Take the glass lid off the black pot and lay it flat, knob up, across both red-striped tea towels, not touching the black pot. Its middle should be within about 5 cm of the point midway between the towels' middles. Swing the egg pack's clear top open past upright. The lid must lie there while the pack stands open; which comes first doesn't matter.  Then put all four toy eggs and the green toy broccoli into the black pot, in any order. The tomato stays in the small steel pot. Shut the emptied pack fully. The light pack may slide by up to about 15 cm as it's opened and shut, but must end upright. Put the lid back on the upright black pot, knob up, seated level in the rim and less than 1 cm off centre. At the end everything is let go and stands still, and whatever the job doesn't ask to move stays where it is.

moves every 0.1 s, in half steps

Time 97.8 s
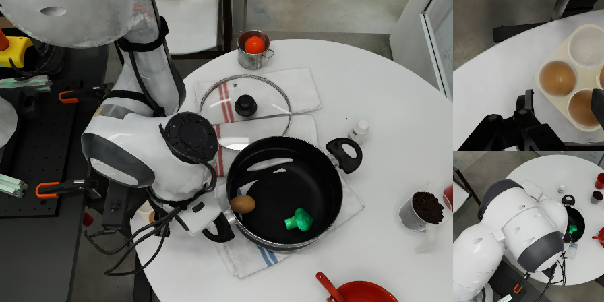C563 R464672302468595501503500600055e452504318

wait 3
R493516502
R486530503
R480542504
R480546504500504500500
R485542502
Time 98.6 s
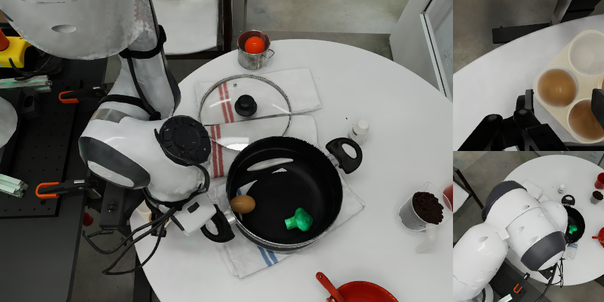C563 R461676302468595501502500600055e453506317

R490538502
R497532500
R501530499
R504528498
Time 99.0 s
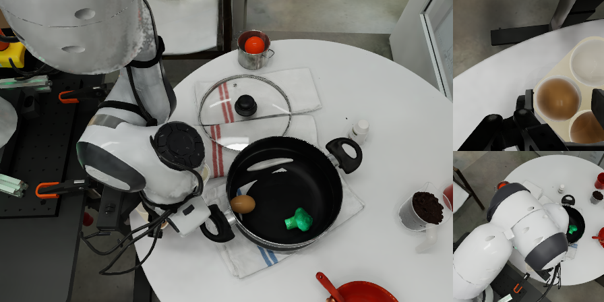C563 R459680303468595501503499600055e455510316

R504530498
R504526498
R506520497
R506516497
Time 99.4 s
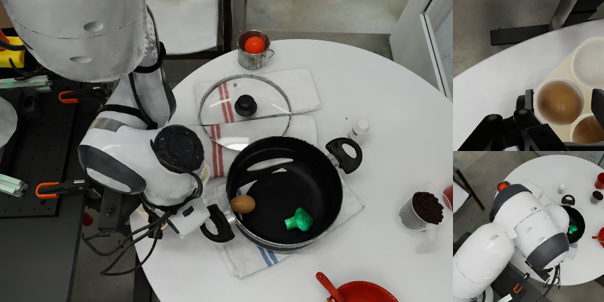C563 R459682303468595501503499600055e456512316

R507512495
R507510498
R507510498
R504510498
